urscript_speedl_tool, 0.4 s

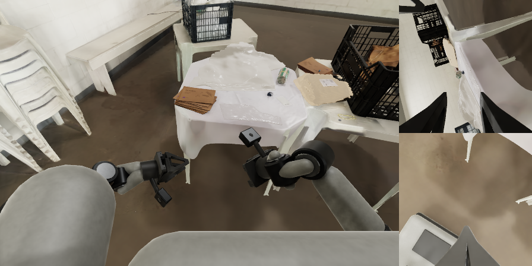R 141 506 335, -29 83 48, 86 0 51, 0. L -55 521 365, 87 30 39, -36 93 10, 35. Base. Camera 631, -1 72 70, 100 1 0

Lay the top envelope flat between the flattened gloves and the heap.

speedl(in_tool([0.000, 0.000, 0.000, 0.00, 0.00, 0.00]), a=5) # right
rq_move(255) # right
speedl(in_tool([0.000, 0.000, 0.000, 0.00, 0.00, 0.00]), a=5) # left
rq_move(157) # left
set_base([0.050, 0.004, 0.004])
